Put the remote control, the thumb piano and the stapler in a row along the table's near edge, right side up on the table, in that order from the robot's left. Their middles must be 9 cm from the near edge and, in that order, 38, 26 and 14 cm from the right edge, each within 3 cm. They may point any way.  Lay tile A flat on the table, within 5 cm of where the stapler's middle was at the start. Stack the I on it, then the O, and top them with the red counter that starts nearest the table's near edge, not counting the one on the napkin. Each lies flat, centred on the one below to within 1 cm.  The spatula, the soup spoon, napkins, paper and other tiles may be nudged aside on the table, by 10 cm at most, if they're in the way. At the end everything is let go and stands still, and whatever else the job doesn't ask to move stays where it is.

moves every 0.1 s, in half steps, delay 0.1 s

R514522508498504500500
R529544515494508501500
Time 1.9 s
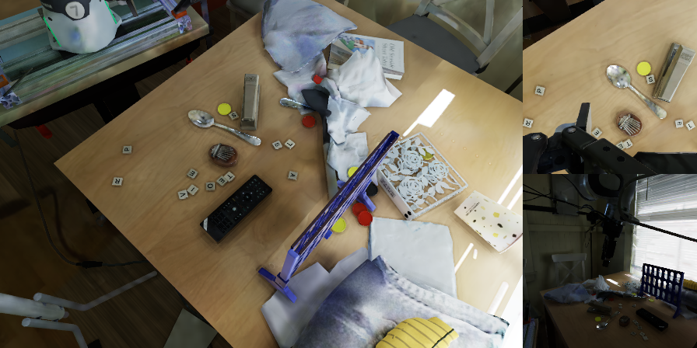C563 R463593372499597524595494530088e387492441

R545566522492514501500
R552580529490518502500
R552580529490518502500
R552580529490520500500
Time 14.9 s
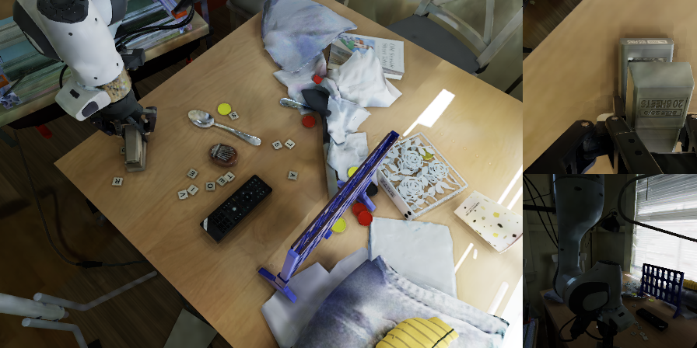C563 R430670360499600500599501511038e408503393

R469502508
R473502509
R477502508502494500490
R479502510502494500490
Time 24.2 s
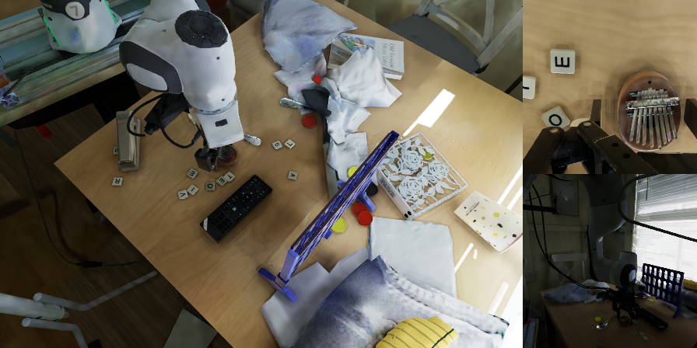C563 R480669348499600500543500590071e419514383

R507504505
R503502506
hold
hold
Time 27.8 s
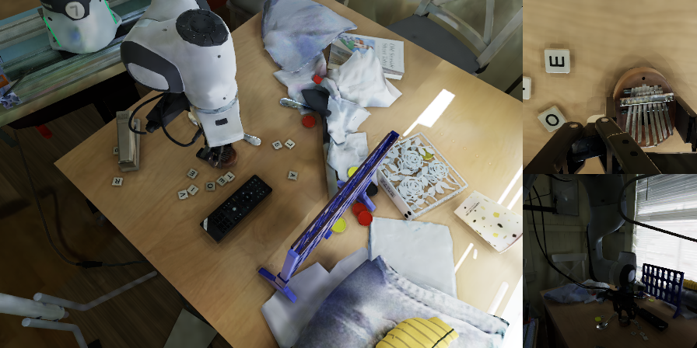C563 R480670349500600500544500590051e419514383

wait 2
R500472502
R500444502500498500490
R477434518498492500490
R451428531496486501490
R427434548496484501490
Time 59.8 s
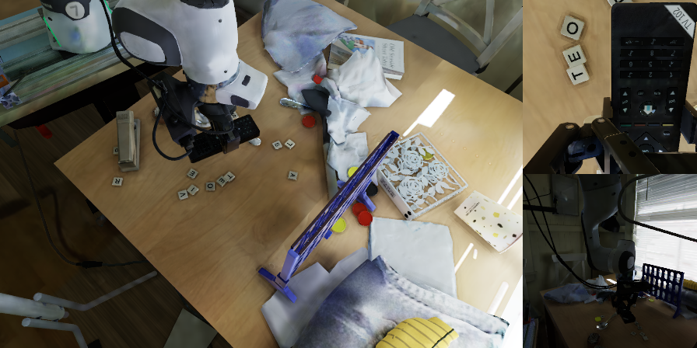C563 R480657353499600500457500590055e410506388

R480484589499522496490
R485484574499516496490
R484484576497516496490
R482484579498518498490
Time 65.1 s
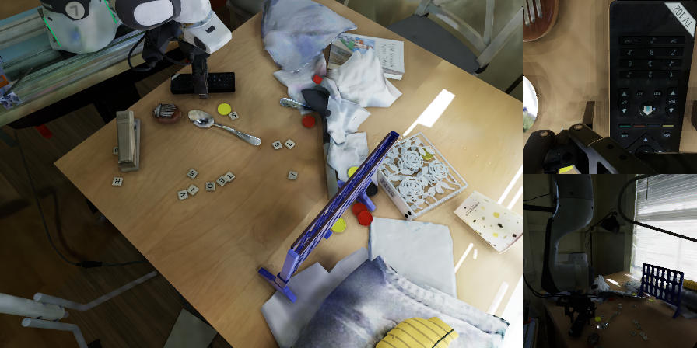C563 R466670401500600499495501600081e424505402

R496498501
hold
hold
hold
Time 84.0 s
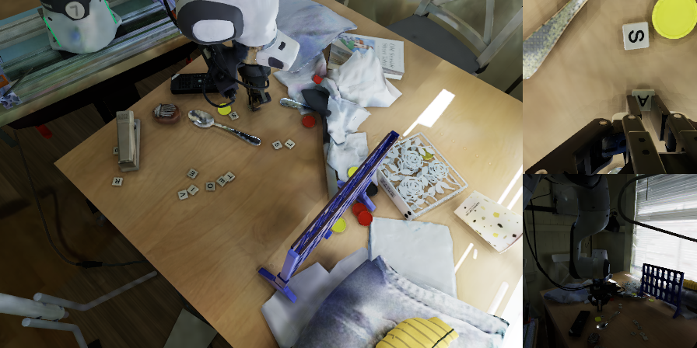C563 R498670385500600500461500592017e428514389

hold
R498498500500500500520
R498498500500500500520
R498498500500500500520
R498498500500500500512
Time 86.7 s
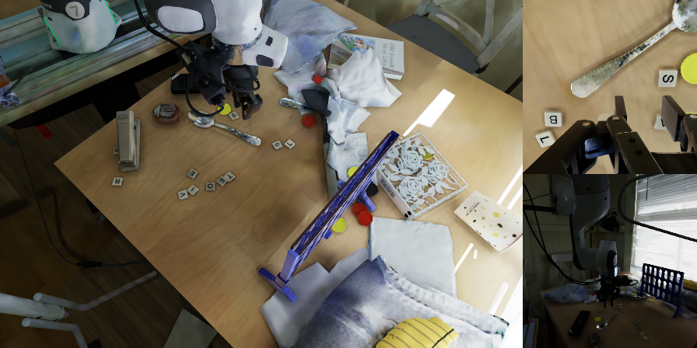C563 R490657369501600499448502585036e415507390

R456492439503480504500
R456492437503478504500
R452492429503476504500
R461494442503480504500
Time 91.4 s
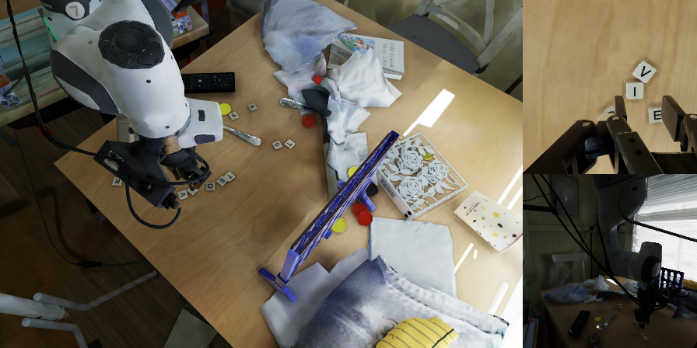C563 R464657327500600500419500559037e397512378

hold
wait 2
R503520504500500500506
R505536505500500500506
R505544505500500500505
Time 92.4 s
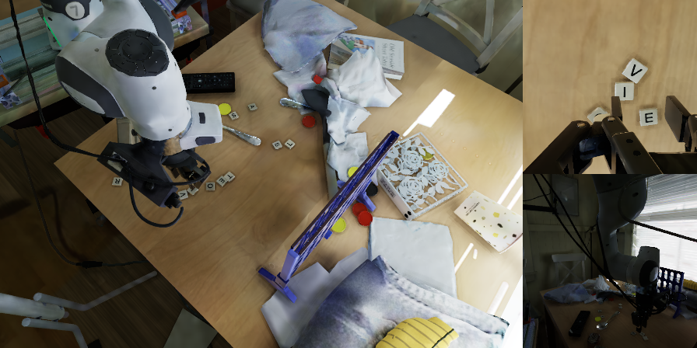C563 R462663330498600502418497558042e398514376

R517542485495502495500
R519538484495502495500
R519534484495502497500
R520532486495502497500
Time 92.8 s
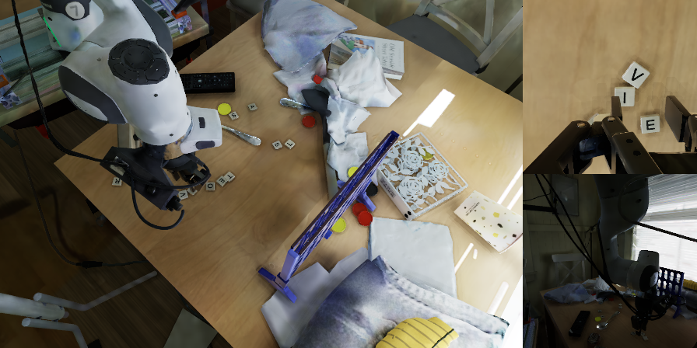C563 R462666330499600502418498557042e399515374

R517530485495504497500
R517530485495504497500
R517526485495504497500
R518524487495502495500
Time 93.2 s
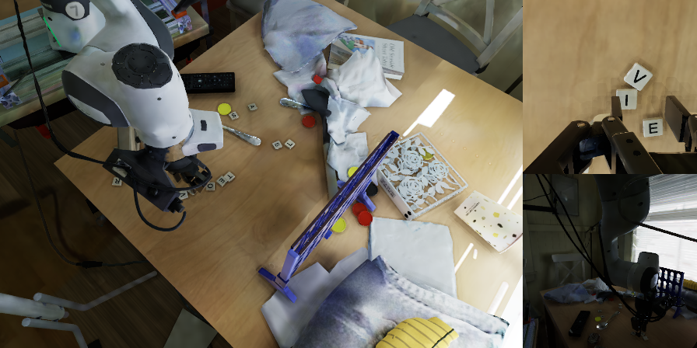C563 R463667329498600502418497557042e400516374

R518522487495502495500
R516520487495502497500
R514520487
R514520487
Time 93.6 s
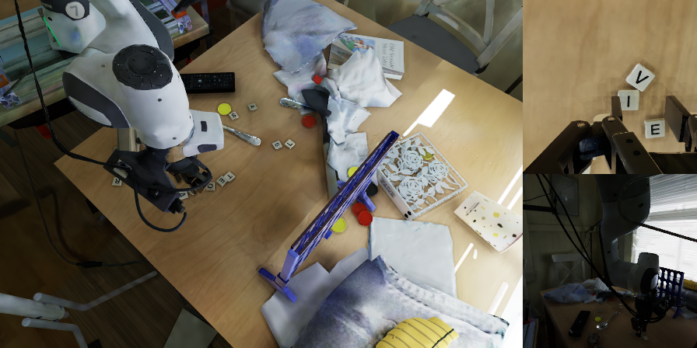C563 R463667329499600501418498557042e400517373

R515518491
R511514494
R507508495
R501502496
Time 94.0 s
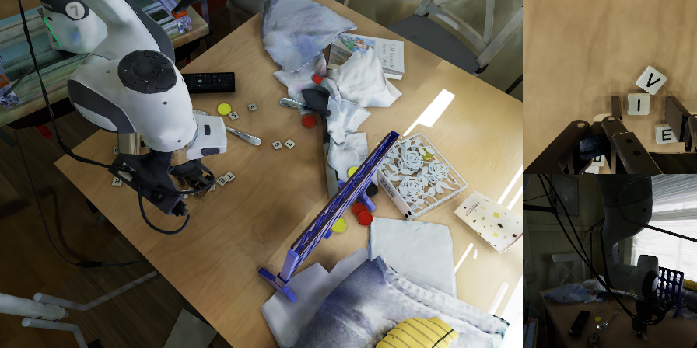C563 R465670328500600500419500558042e401519371

hold
R498496500
R498496502
R498496502
R498496502
R498496502
R498496502
R498496502
R498496502
R496496503
R496496503
R496496503
R496498503
R497498505
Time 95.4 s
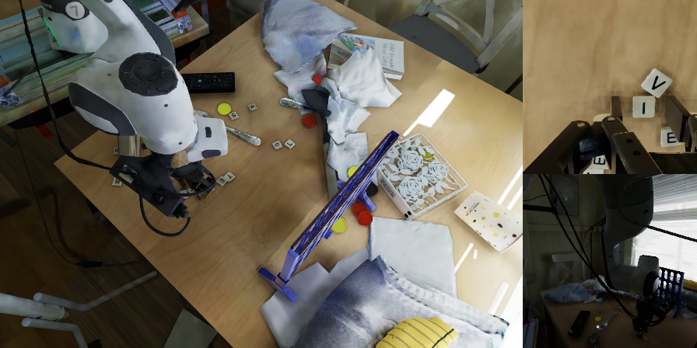C563 R465670327500600500419500558042e401519371

R498498502
R498500502502500500460
R500500500502500500460
R500500500502500500460
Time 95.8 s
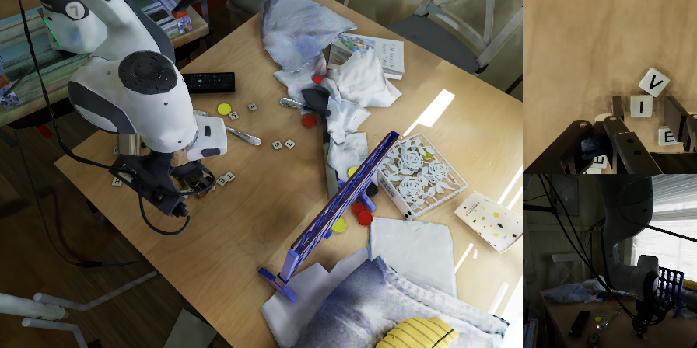C563 R465670328500600500419500558030e401519371

R500500500502500500470
R500500500502500500480
R500500500502500500484
R498500500502502500484
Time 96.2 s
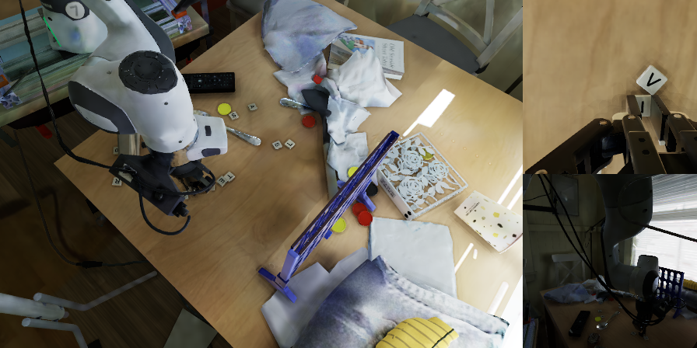C563 R465670328500600500419500558017e401519371

R498502500502502500484
hold
hold
R501502504
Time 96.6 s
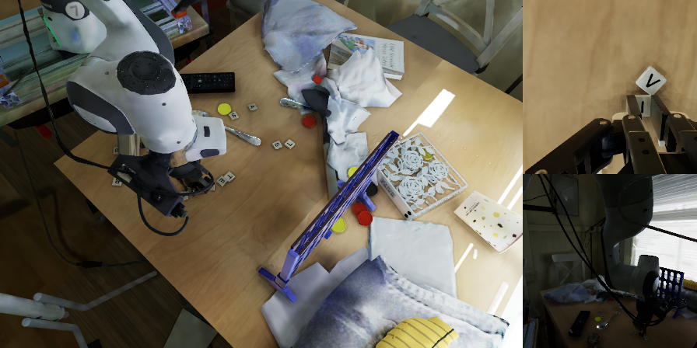C563 R465669327500600500419500559017e400519371

R501502504
hold
hold
hold
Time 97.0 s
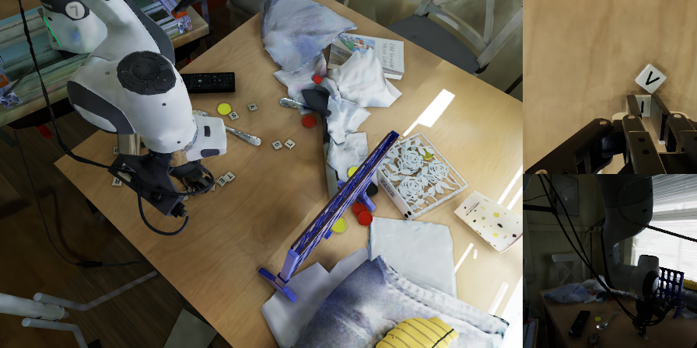C563 R465670328500600500419500559017e400518372

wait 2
R503472504500502500490
R505444507500504500490
R518434529498510500490
R521430549496516503490
R527436568496520503490
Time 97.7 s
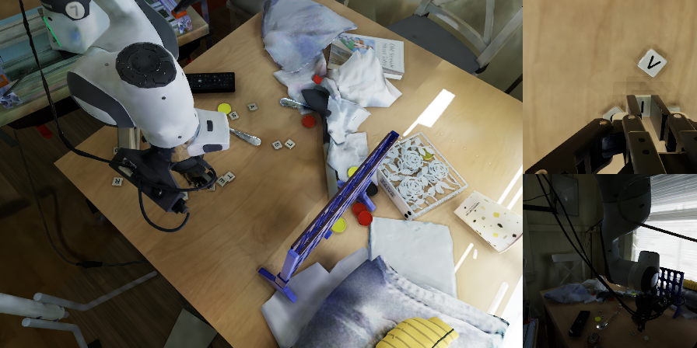C563 R468664331502600502421500562017e400516374

R517452558497518505490
R517466560495520505490
R522474563495522505490
R532480575494526503490
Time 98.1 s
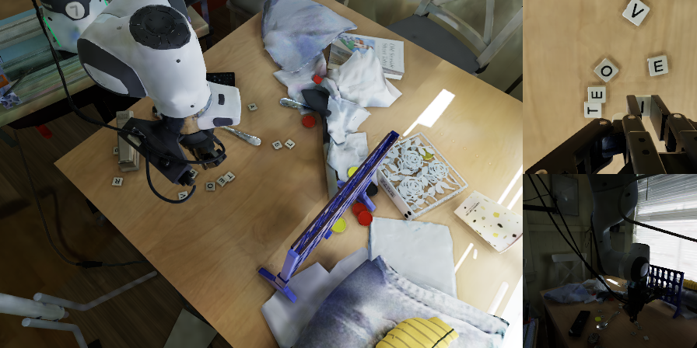C563 R472659341501600503426499568016e402511380

R532482561494520503490
R536482563492522501490
R538484564492524499490
R544484571492526499490
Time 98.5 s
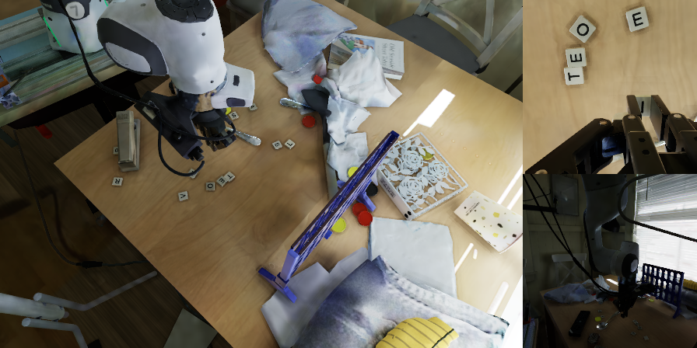C563 R477658352499600503433497574016e406508384

R537486556493522497490
R541486557493522497490
R544488561493524497490
R550488570493526497490
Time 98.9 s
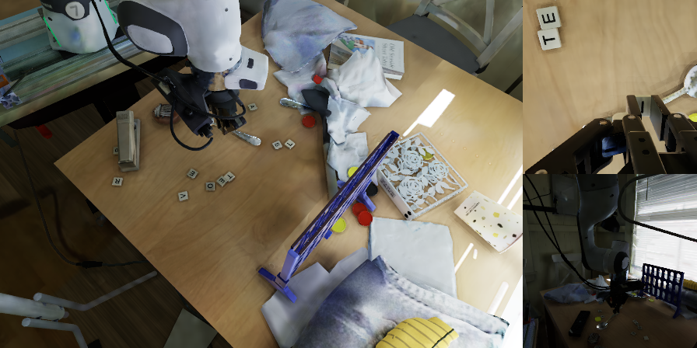C563 R483658362498600503440497580016e410507387

R541490557493522497490
R543490559493522497490
R541492557491524496490
R543494555493524495490
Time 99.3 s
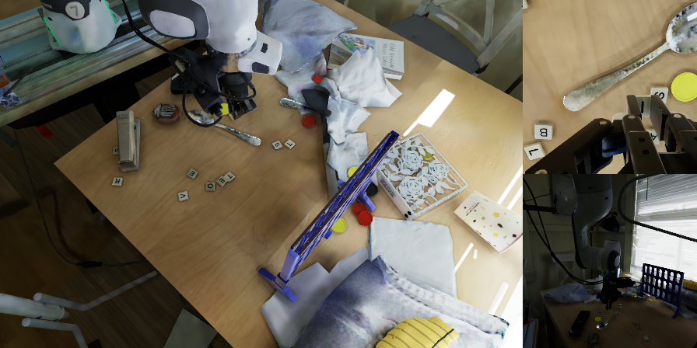C563 R489658373498600503447496585016e414507390

R538496550493522495490
R528494531493516495490
R524500520493514495490
R521504512493514495490
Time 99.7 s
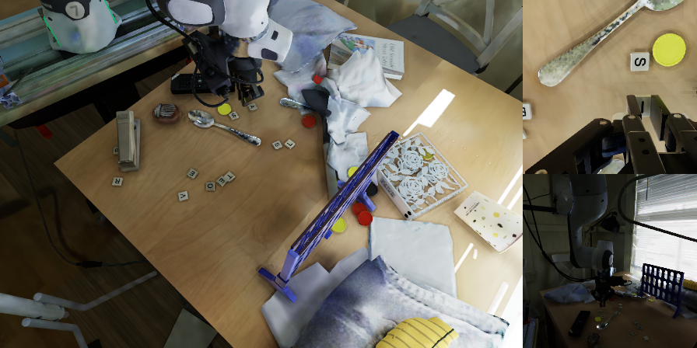C563 R493658381498600503453496588016e418507392

R520508511493512495490
R520510511493510495490
R520512511493508495490
R520512509493508495490
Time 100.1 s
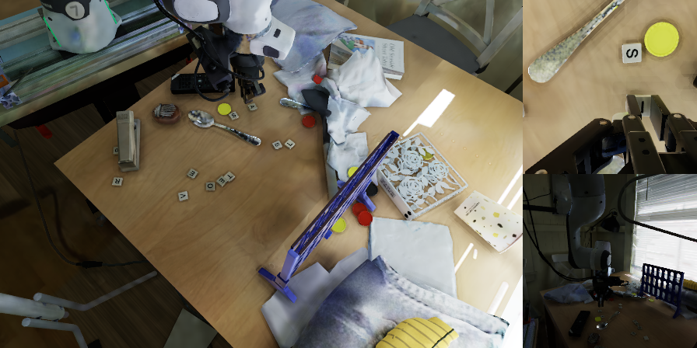C563 R494659383498600502457497590016e420507393

R522514508495508495490
R522514508495508495490
R521512504495506495490
R520508498495504495490
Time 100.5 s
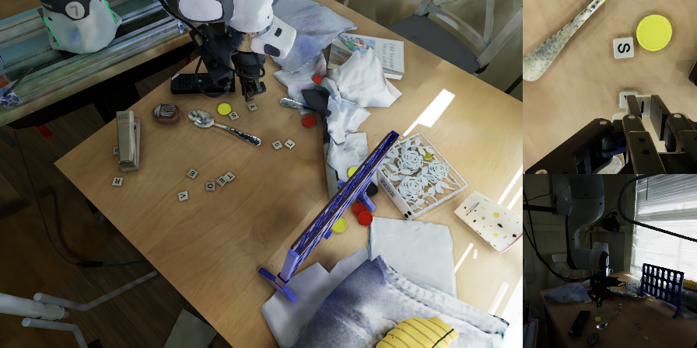C563 R494661386497600502459497591016e421508393

R521504494495504493490
R521504490495504493490
R519502490495504493490
R519504492495502495490
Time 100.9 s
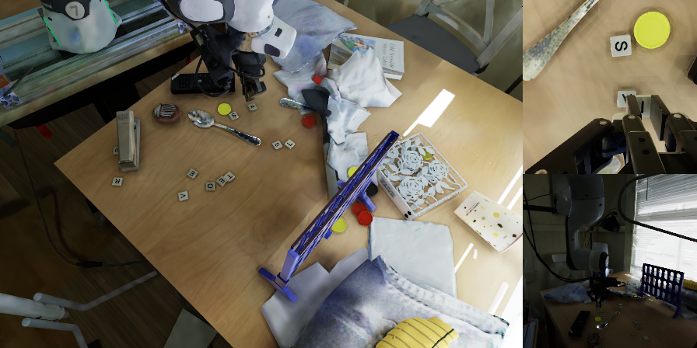C563 R495661386498600502460498592016e422508393

R515502495495502497490
R512502498
R508500499
R504500497
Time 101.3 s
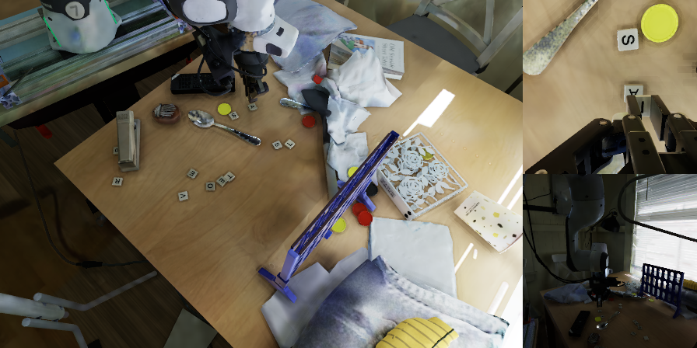C563 R497662385499600500460500592016e423508393

hold
hold
hold
hold
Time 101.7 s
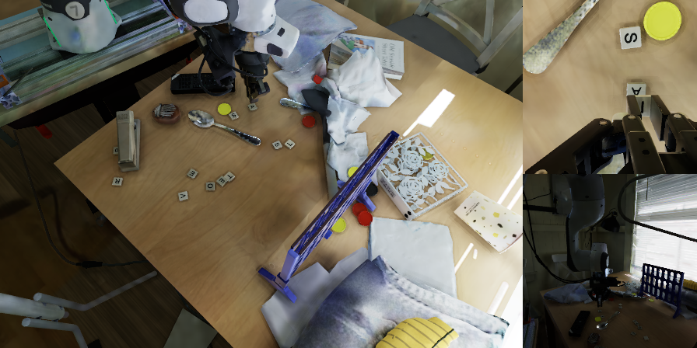C563 R497662385500600500461500592016e423509393

hold
R498510500
R498520500
R500526500
R502528502
R504526501
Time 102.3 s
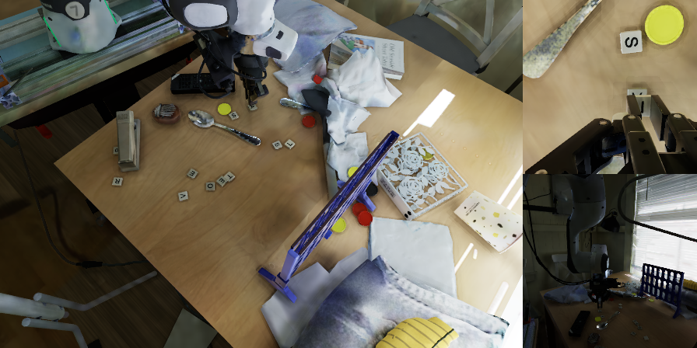C563 R496664385499600499460500592016e424510392

R504522501
R504518501
R504514501
R504514499
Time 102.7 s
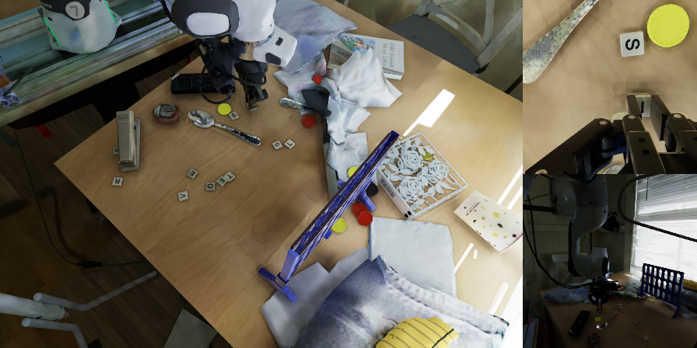C563 R496667385499600500460500592016e426512390

R504508499
R504506499
R504502499
hold
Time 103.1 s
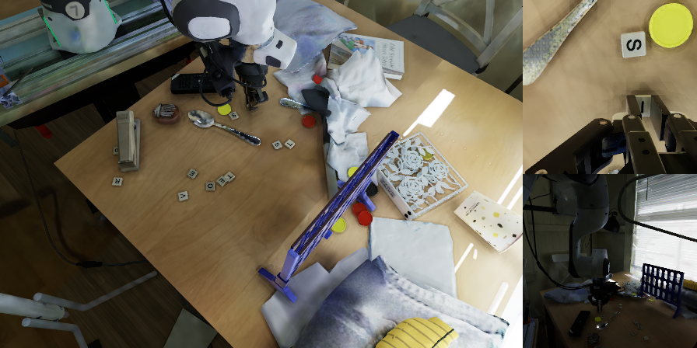C563 R496669385499600500460500592016e427513390

R502500500500500498520
R502500502500500498520
R500500502500500500520
R500500502500500500512
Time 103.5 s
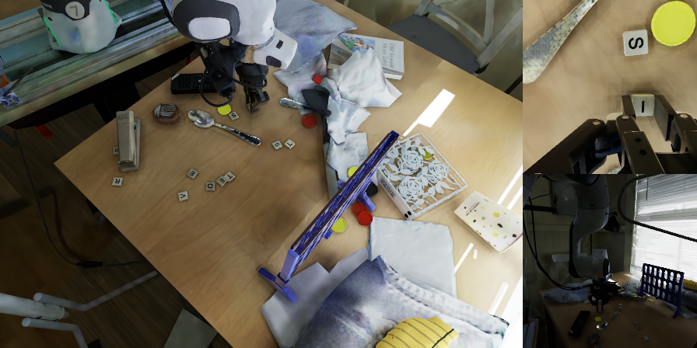C563 R497669385500600500460500592034e427513390

hold
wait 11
R497474496500502500500
R497450492500504500500
R484440466502508500500
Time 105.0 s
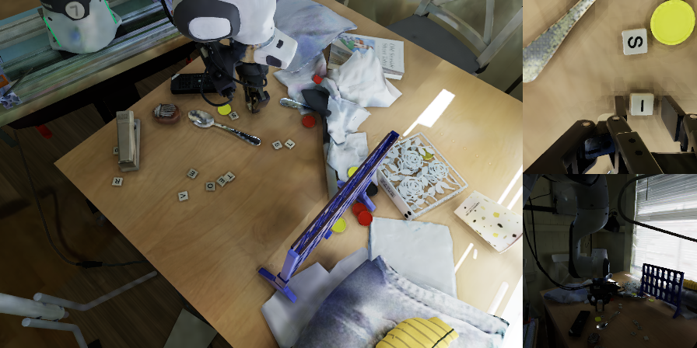C563 R498668385501600500461500592036e426512390

R467438443500510502500
R451448432501510504500
R441462425501510506500
R440472426501510506500
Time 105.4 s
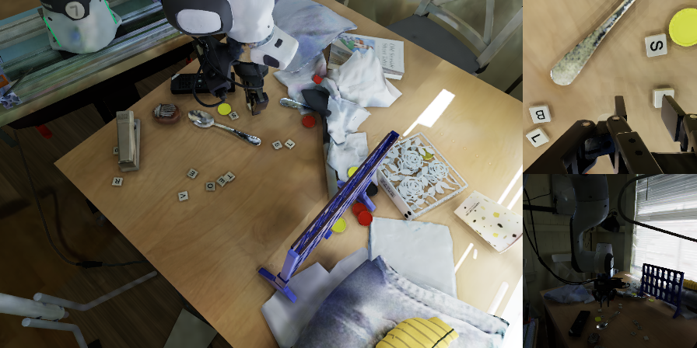C563 R496660375503600499468501595036e421509391

R442478427501510506500
R443484425503510506500
R445486423503510506500
R447488422503510506500
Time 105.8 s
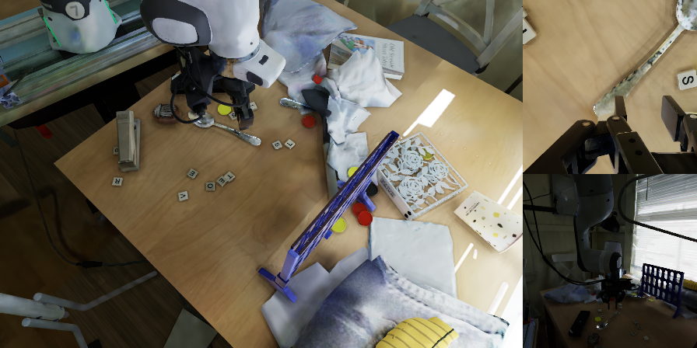C563 R489659363502600499475501597036e416508389

R450490418503510506500
R452492415503510506500
R455494419503510504500
R457496419505510503500
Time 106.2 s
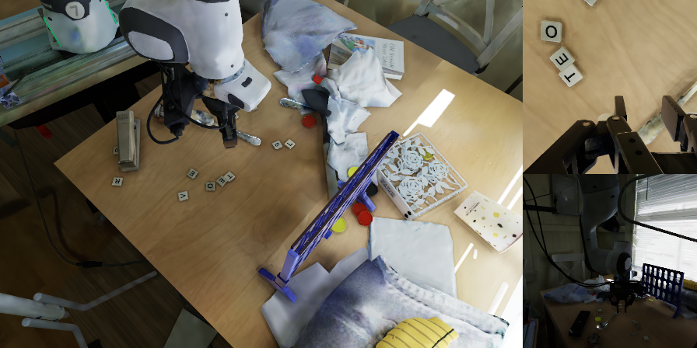C563 R483658350501600498483503598036e412508387

R460500426507510503500
R466502435507508503500
R472504446507506503500
R478506457507504503500
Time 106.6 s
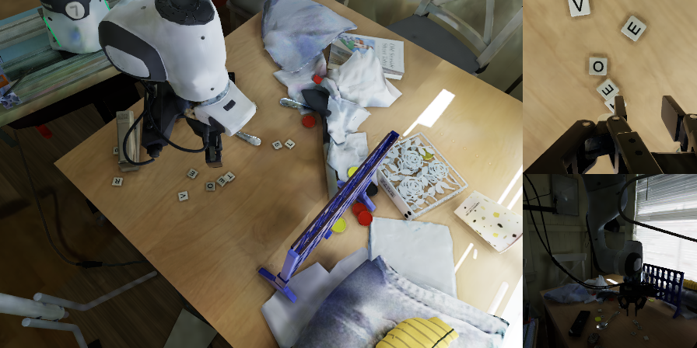C563 R477657338501600497489503599036e410509385

R482504467509504502500
R485504474509502502500
R486504480509502502500
R487504484507500503500
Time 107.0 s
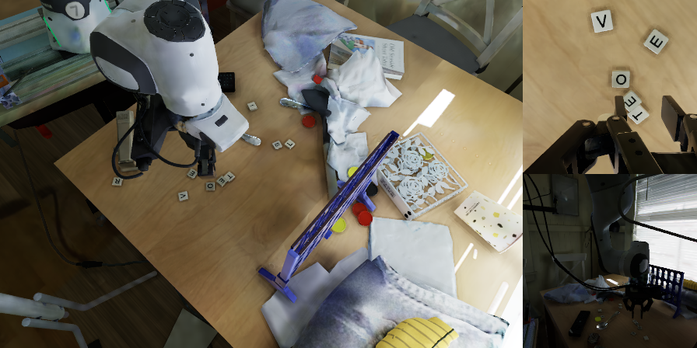C563 R476657333501600497493503600037e409510383

R487504486506500501500
R487502486506500501500
R487502484506500501500
R488502490506498501500
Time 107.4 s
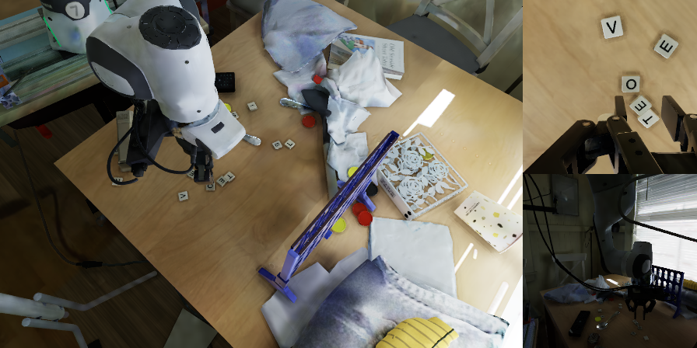C563 R475657331501600497494503600037e408510382

R491502496507498503500
R492504501509496502500
R494502503509496502500
R494502503509496502500
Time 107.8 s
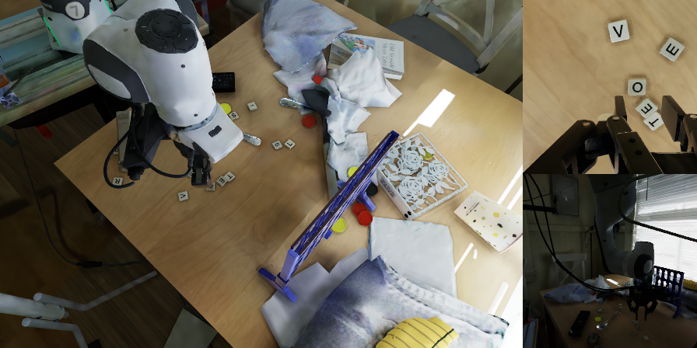C563 R474657330501600497495503600037e408511382

R494502503506496501500
R496502503506498501500
hold
hold
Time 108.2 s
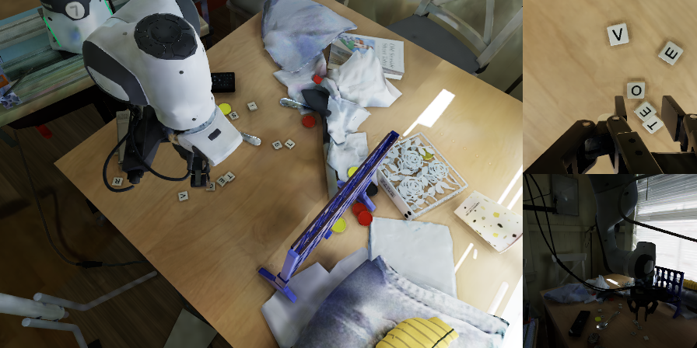C563 R473658330500600500494500600037e408511381

hold
hold
hold
hold
